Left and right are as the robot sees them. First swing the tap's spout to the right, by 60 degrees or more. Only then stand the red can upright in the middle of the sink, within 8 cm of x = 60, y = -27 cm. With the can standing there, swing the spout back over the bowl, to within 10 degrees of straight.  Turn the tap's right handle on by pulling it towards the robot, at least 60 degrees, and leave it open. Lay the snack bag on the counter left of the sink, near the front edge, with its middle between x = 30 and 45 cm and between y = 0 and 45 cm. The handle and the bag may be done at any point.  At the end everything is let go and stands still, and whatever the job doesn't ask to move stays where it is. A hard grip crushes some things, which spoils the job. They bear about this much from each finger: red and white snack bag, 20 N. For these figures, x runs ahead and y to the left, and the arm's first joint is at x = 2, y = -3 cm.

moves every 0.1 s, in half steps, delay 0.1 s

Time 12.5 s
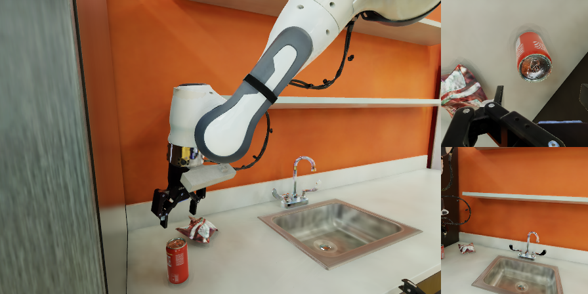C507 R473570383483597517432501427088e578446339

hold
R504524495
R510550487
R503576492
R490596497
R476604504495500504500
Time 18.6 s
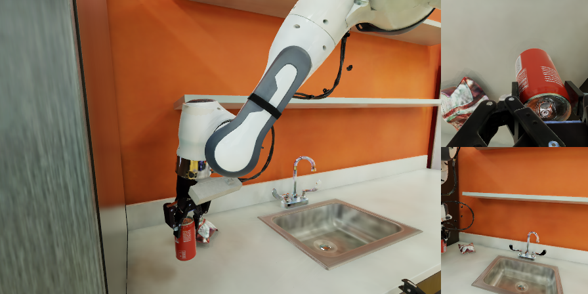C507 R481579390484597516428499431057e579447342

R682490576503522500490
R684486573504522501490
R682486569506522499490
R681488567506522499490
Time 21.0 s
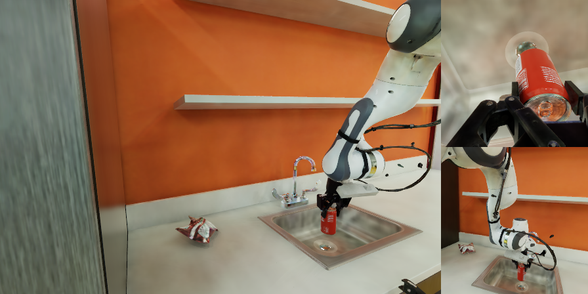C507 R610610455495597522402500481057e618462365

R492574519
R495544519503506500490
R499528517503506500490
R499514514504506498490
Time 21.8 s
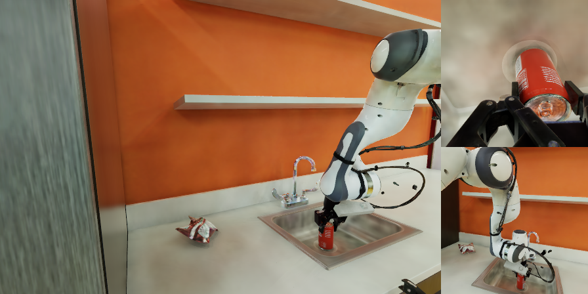C507 R609621457495597523402500480057e617472373

R496504502502506501531
R496504502502504501531
R498504499502504501523
R498504499500502500513
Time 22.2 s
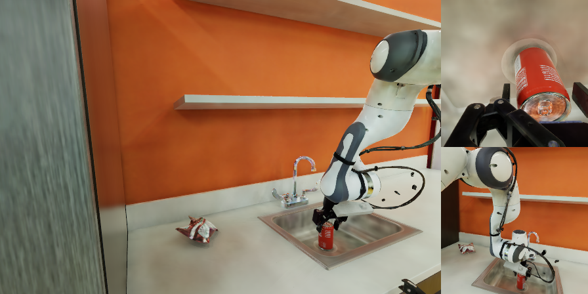C507 R609621458495597524402500482084e617472373

hold
hold
hold
hold
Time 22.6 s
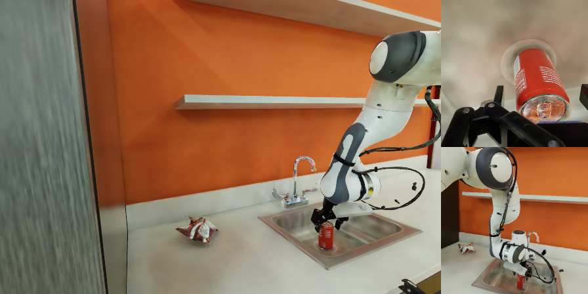C507 R609622458496597524401500483088e617471372

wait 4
R502464494
R503430487
R508382486503496500500
R510344480504494501500
R523318490512486504500
R534306499519476505500
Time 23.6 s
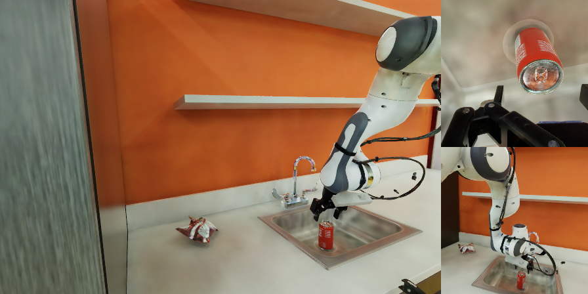C507 R609605463494595530402500482088e620464366

R540330498518474504500
R539362495516476502500
R521418483507482501500
R502460474502486501500
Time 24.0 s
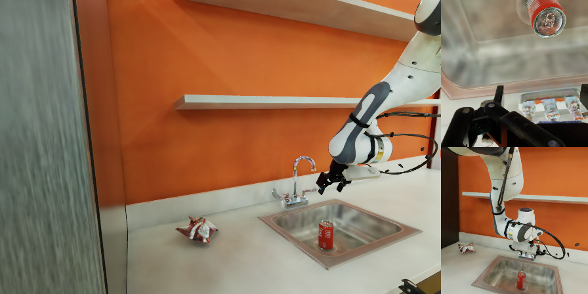C507 R616581468489591541404500473088e628455355

R491488470497490500500
R489498469496492499500
R494498472496494499500
R497496475496494499500
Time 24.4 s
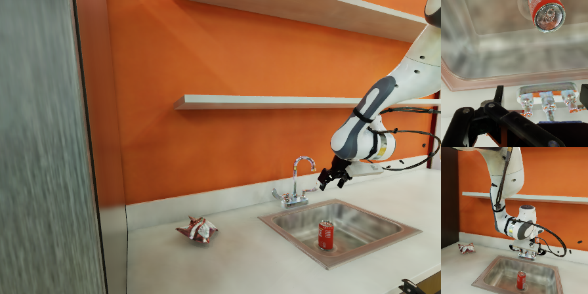C507 R614581467487591540404499471088e629453352

R500492477497494498500
R504492482
R504492488
R502496494
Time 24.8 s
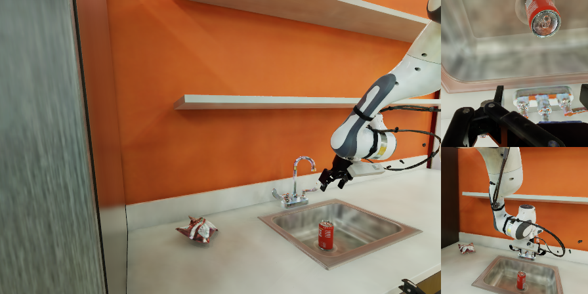C507 R614580464487591539405500469088e629452351

hold
hold
R499502504
R499502504
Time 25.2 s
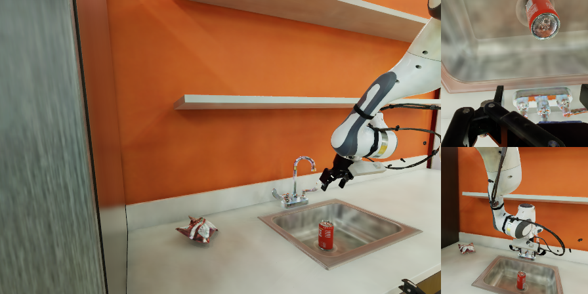C507 R615580463488591539405500469088e629452350

R499502504
R499502504
R499502504
R499502504
R499502504
R499502504
R499502504
R499502504
R499502504
R499502504
R499502504
R504482531506492505460
R509460557511482509460
R517432595519470515460
R528412621525460517460
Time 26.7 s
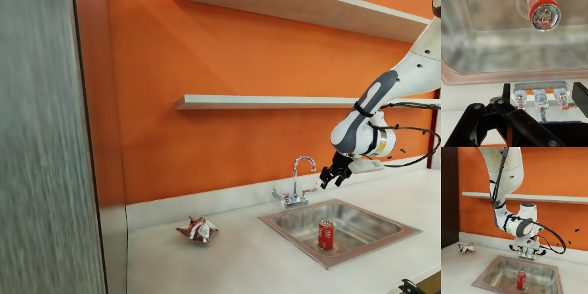C507 R614575469483589541407500462064e634454350

R533402640530454521460
R530398650532452525460
R521404656532452527460
R513410659533452529466
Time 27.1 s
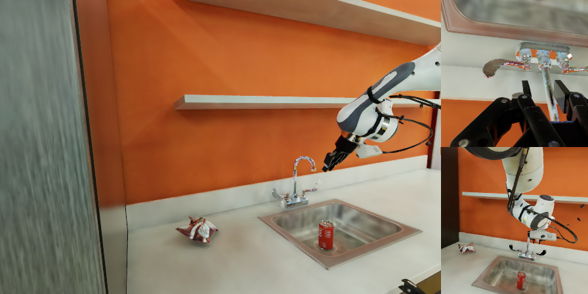C507 R620558487466582546419499442024e647463350

R488454645527462524476
R468494629521474519486
R448534606513484513500
R433554590508490506500
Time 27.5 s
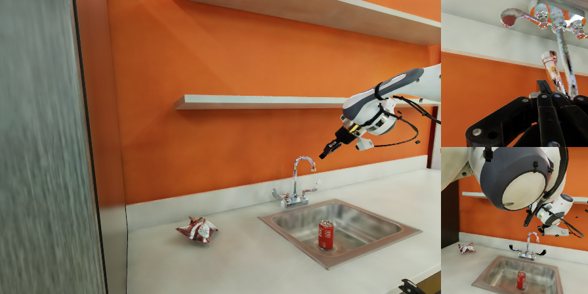C507 R619553504451572548429498430000e654478358

R448546543503498500500
R472530503501504496500
R493508469502512491500
R502498446499516489500
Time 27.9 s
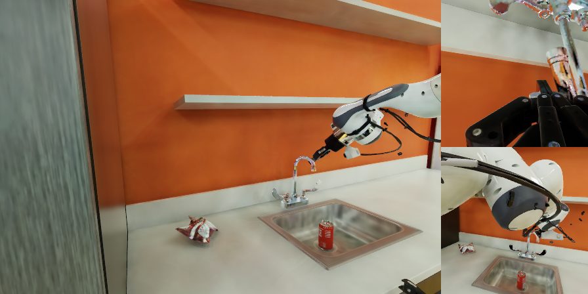C507 R611560509448570549429497429000e653484363

R495496425494522488500
R489496410491524488500
R479498403490526487500
R472500399488528486500
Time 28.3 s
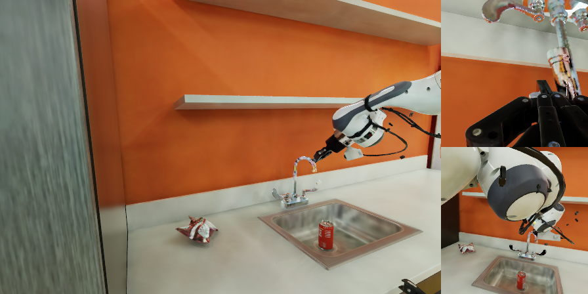C507 R610559502454571554423497437000e652478359

R462502402488530486500
R457500406488530486500
R458500417488530486500
R463498428488528486500
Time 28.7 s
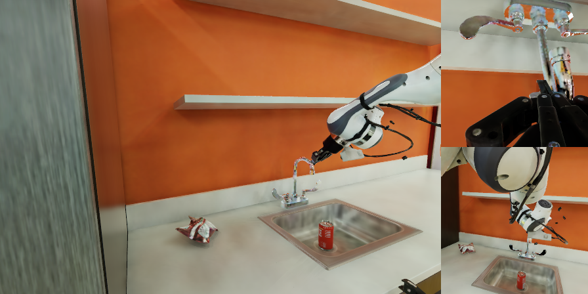C507 R604560492462574555416497446000e647467355

R508502461490522487500
R554504489493516489500
R589520532495512491500
R605540567495508494500
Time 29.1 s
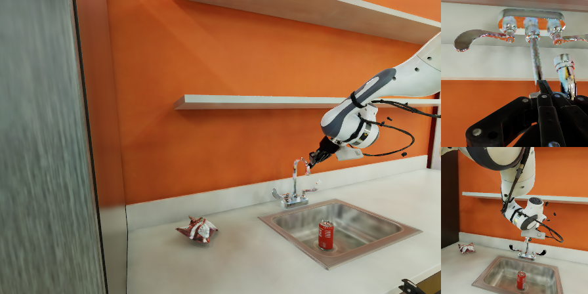C507 R607561490469578555412498453000e641463356

R590560606496504495500
R567576636
R543592650
R532602654
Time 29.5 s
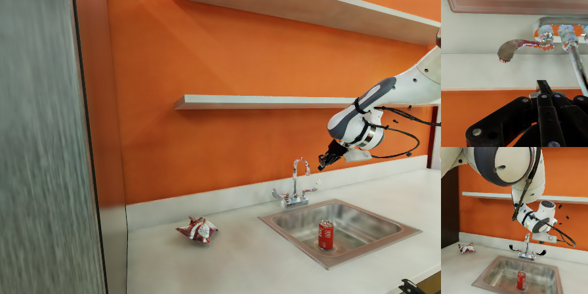C507 R620569503472580554410498456000e642473363

R516602639
R505596623
R500584591
R500570566505500496500
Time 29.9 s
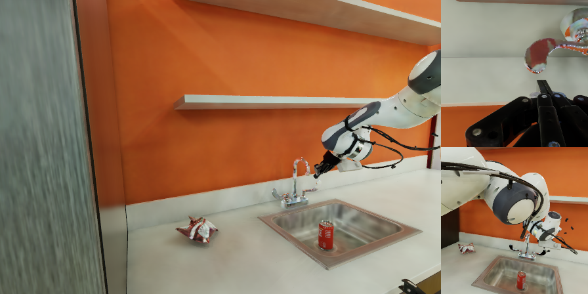C507 R621583518470579553411496455000e640491374

R514542524504500495500
R530518491505500494500
R538498464503498492500
R541492444503498492500
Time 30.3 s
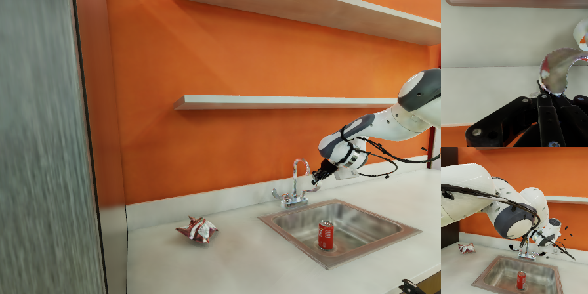C507 R622590519470579554410496456000e640497376

R525492423502498494500
R510490409502498494500
R499492400501496493500
R492492397499496492500
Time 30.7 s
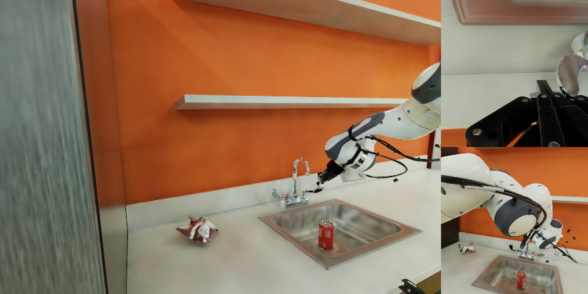C507 R624590512470578555410496456000e644493372

R486492395499496492500
R480494396500498490500
R472494399499498492500
R462496402498498493500
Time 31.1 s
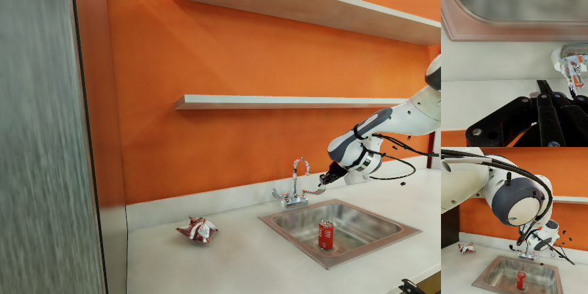C507 R621589502470578555411497455000e647485368

R472496422498498493500
R481494442
R492492461
R498488473
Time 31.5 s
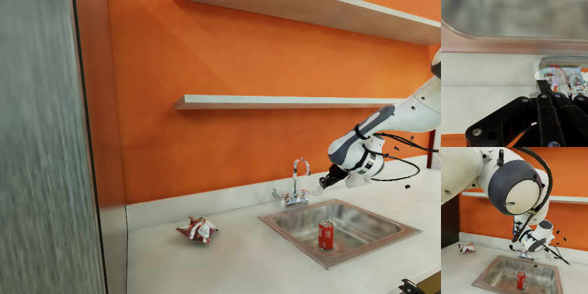C507 R618590494470579554411498454000e647481365

R500488480
R501488483
R501488486
R503490490
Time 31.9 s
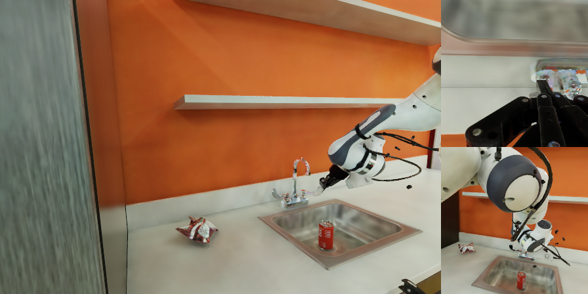C507 R617589493471579554411499454000e647479364

R502494494
hold
hold
R500502503
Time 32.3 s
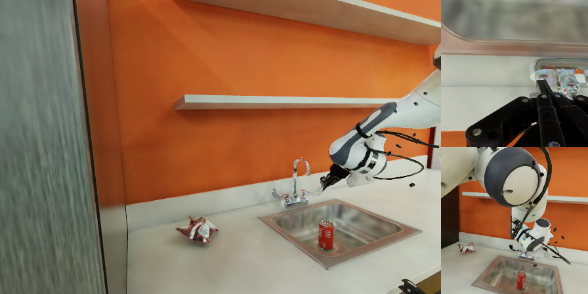C507 R618588491472579554411500455000e646477363

R499504504
R499504504
R499502504
R499502504
R499502504
R499502504
R499502504
R499502504
R499502504
R499502504
R499502504
R499502504
R499502504
R512482481496502499500
R528462458492504497500
R527438420485506493500
R521418382477508490500
R470418350473508489500
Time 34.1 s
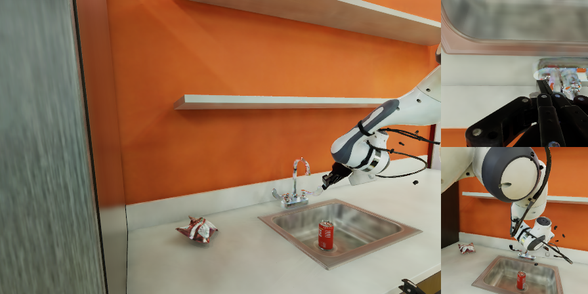C507 R621584488475580554410500457000e644471360

R425426333471508488500
R384444326470508489500
R367460325471508488500
R361472341474508488540
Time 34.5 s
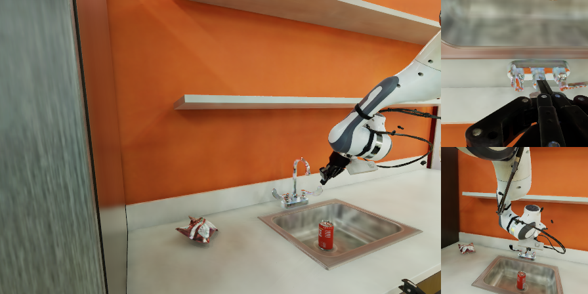C507 R605574471478586546409498459000e633455352

R360478355477508487540
R359486375481510488540
R360494391485510491540
R358500409487508490540
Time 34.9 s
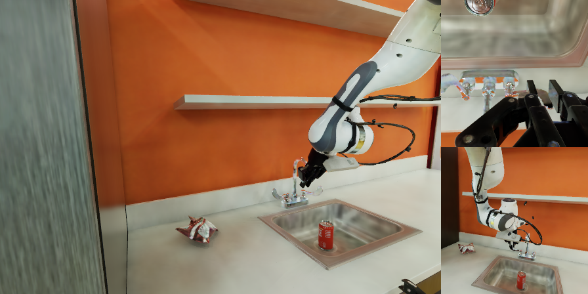C507 R578572456481590540408498460032e615446346

R357506424489506491535
R355510435491506493526
R355514442491504493516
R353516451492504494507
